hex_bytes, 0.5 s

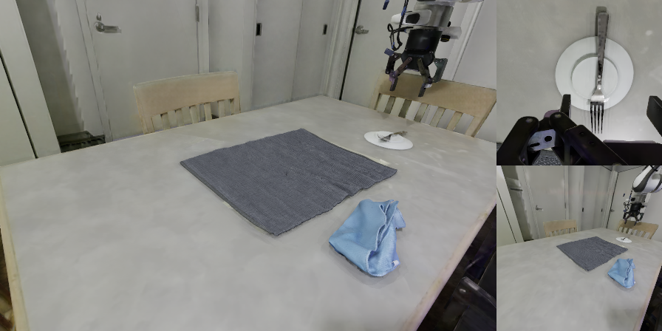R 464 180 810, -1 100 -1, 66 0 -75, 76. Camera 325, 2 48 88, 100 -5 0

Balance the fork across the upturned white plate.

80380580B8047F77FA242
